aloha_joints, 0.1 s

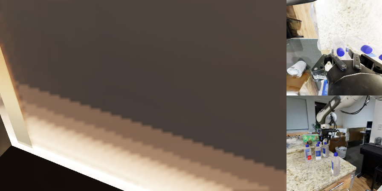R joints 8 22 -2 -100 1 126 7, 666 72 164, 7 0 -100, 0 100 0, 65. Camera 129 945 849, 31 -68 -66, -91 -41 0
[0.141, 0.388, -0.038, -1.742, 0.017, 2.200, 0.120, 0.73]

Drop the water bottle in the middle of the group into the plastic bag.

[0.139, 0.369, -0.040, -1.778, 0.015, 2.237, 0.116, 0.73]
